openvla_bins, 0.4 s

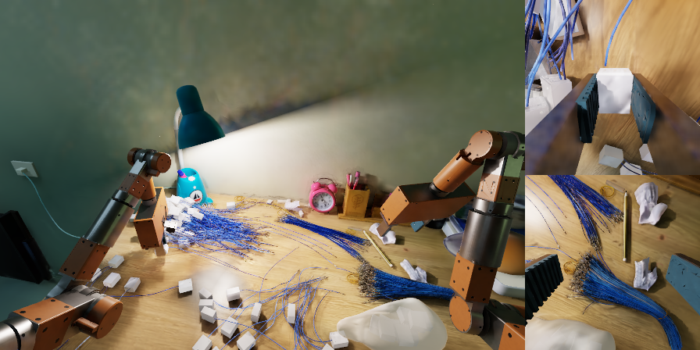R 348 135 635, -8 65 76, 98 -8 17, 88. L -296 212 733, 1 88 47, 19 46 -87, 24. Base. Camera 574, 0 -88 -47

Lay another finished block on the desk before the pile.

128 128 128 128 128 128 255 116 131 123 130 180 156 38 128 128 128
